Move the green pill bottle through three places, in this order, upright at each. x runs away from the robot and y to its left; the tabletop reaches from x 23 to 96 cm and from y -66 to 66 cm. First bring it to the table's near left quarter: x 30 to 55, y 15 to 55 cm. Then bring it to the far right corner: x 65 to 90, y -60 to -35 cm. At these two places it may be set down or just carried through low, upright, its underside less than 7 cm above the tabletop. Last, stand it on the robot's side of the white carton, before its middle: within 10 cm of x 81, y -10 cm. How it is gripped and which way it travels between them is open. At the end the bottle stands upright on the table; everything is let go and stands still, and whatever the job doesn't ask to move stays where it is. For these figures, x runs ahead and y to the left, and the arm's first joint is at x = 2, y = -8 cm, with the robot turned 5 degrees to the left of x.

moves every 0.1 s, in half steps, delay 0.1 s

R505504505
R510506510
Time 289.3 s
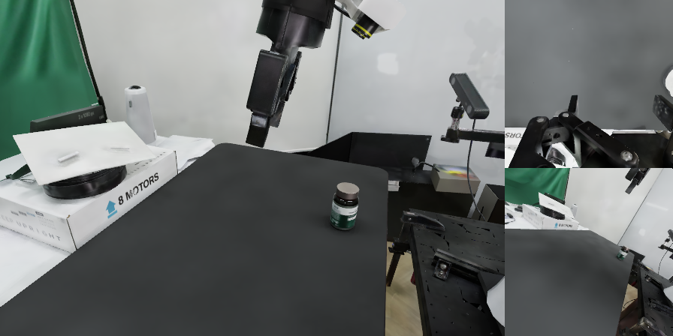C527 R501542343479598499474493404084e633457328

R523514525
R531518535502502500500
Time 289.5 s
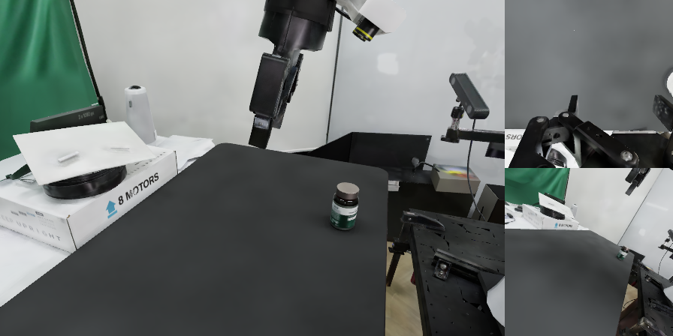C527 R502543344479598499473493404084e633457328

R546530551502504500500
R555534557502504500500
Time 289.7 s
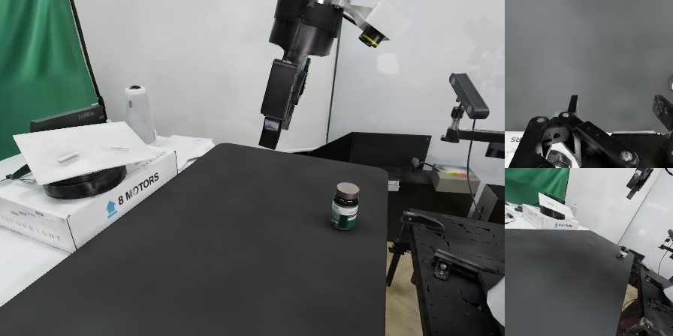C527 R506545348479598499472493404084e636458328

R565540569502504498500
R570542574502504498500
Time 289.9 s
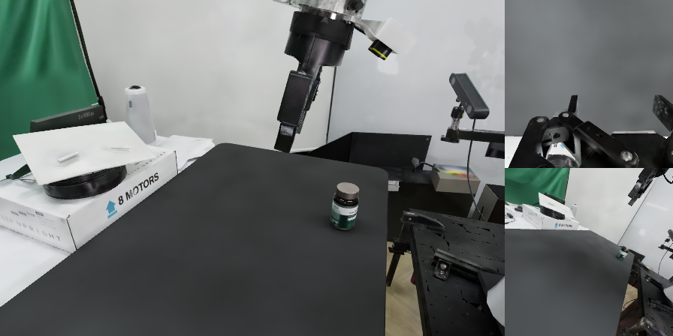C527 R512549355480598500470494405084e639458327

R570544574502504500500
R570544574502504500500
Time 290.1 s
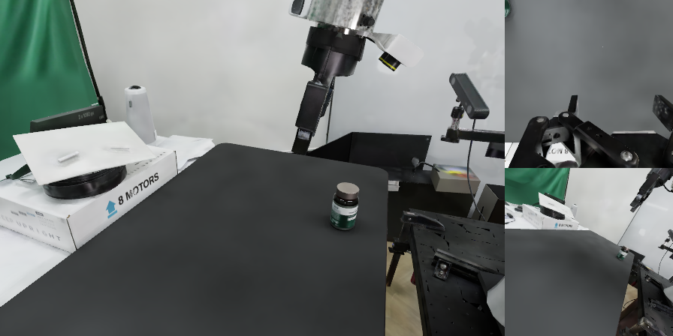C527 R519554363481598501469495405084e643459326

R570544574502504498500
R568544574502504498500
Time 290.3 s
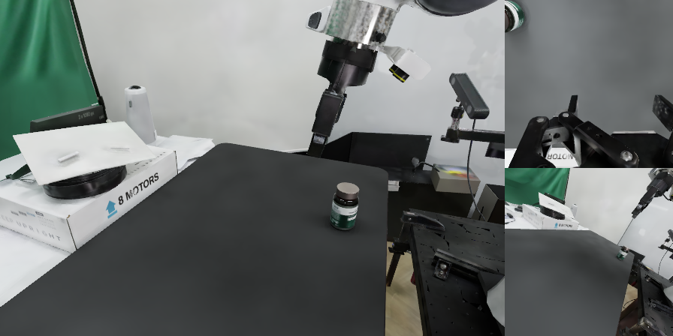C527 R527558370481598502467495406084e646460326

R568544576502504500500
R570544574504504501500
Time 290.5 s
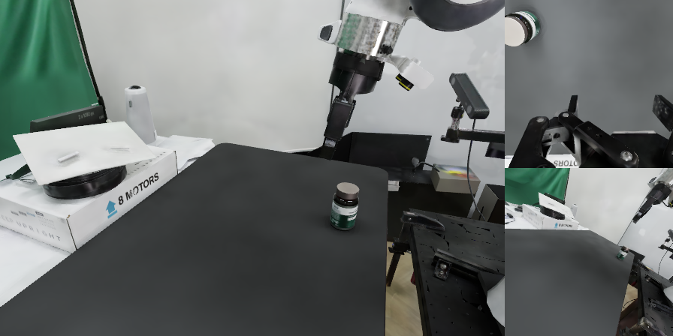C527 R534563378482598503465496406084e647461325

R570542574504504499500
R568544574
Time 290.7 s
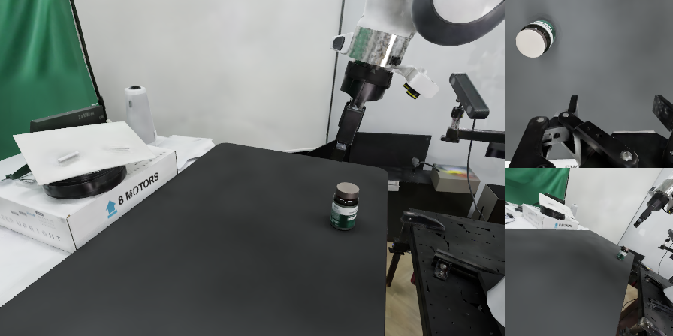C527 R542568386482598504463497407084e648461324

R568544576502504498500
R567546578
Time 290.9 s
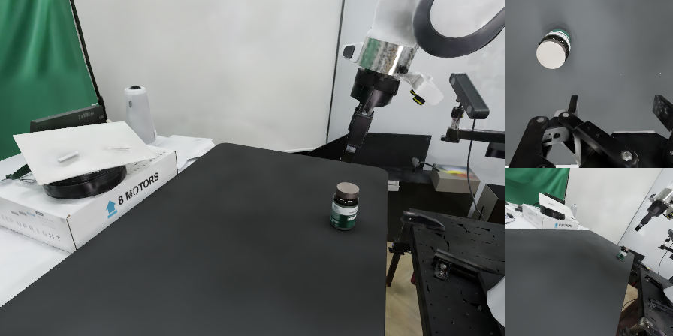C527 R549572394483598505462498408084e647461324

R563542571502504498500
R558538565
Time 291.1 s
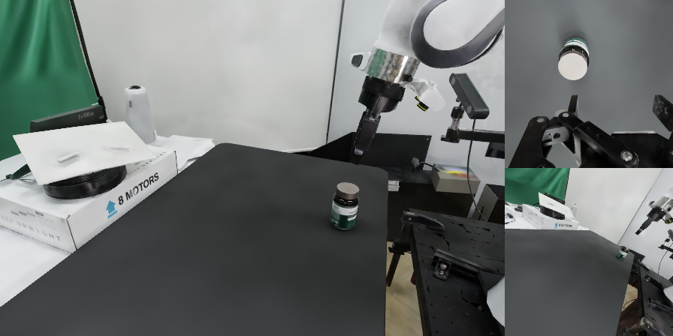C527 R556577401483598506460499408084e645460325

R546532553502502498500
R536526544502502498500
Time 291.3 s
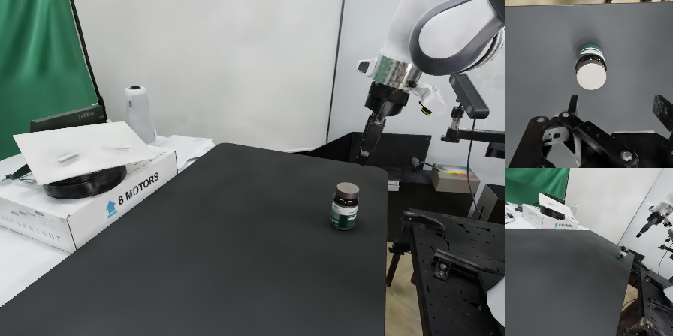C527 R562581408484598506459499409084e642459327

R521516527
R514510519
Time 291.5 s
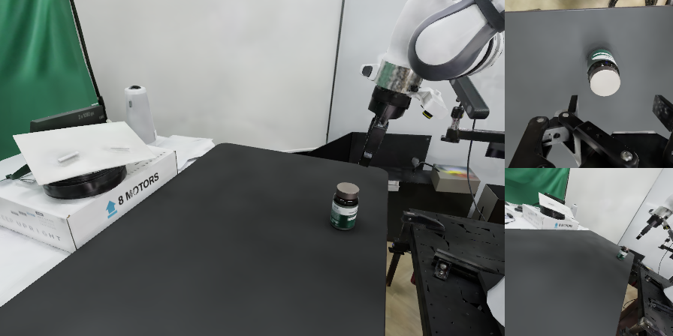C527 R565583411484599507458500409084e640458329

R507502508
R503500505
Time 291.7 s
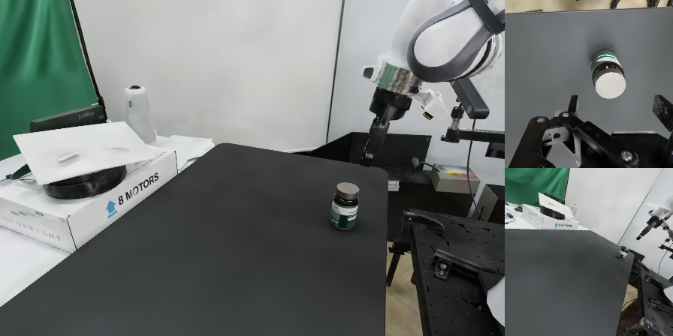C527 R566584413484599507458500409084e640458330

hold
hold
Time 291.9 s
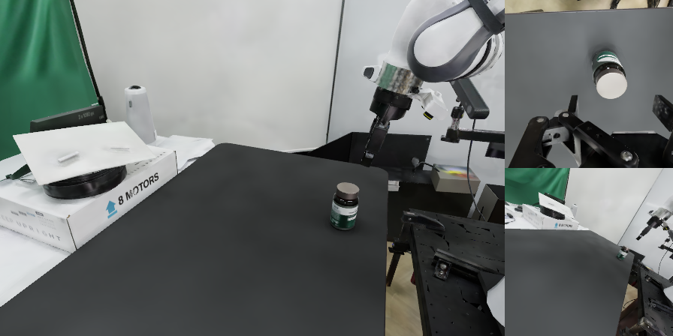C527 R566584413484599507458500409084e639458330

R496508499
R494516499
R486536499
R480552498
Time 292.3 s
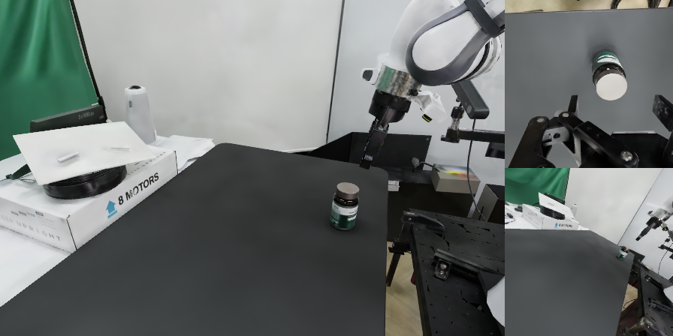C527 R566586413485599507459500409084e638458332

R476568499
R475574501
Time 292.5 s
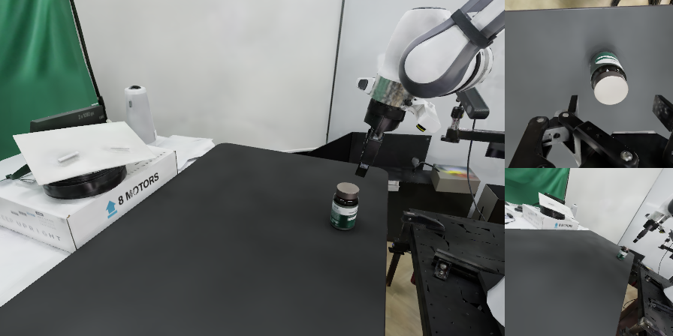C527 R564592412485599507458500409084e632457337

R479576504
R482574506
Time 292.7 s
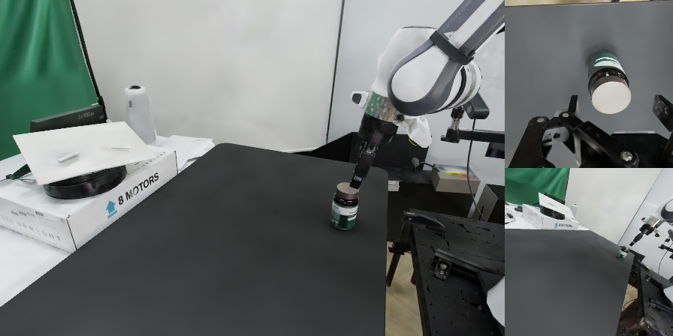C527 R562600412485599507458500409084e624456343

R486564507
R488554510
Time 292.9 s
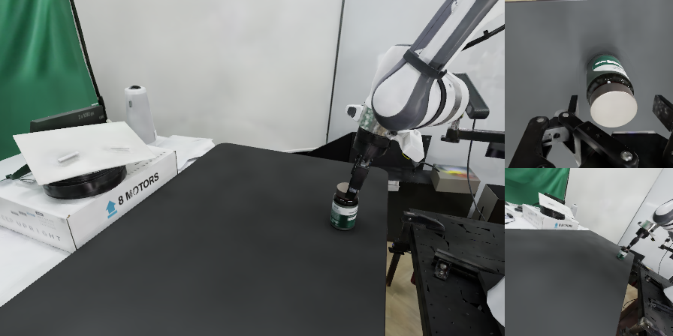C527 R560607412485599507458500409084e614457348

R491538506
R492532507e432518504
